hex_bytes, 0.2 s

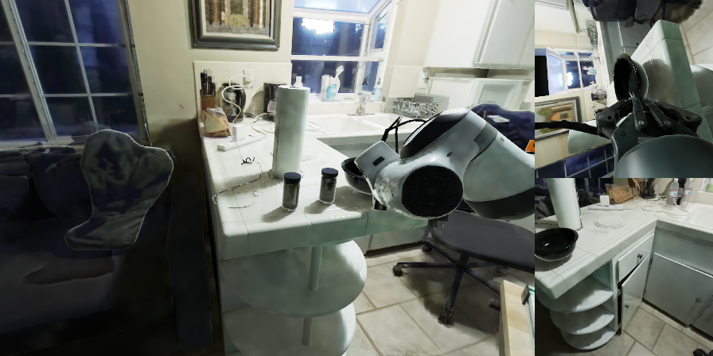R 287 267 611, 21 36 91, -10 93 -35, 3. Camera 657, 1 40 92, 100 -2 0

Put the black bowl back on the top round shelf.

8098057FF7F38097F5FF0
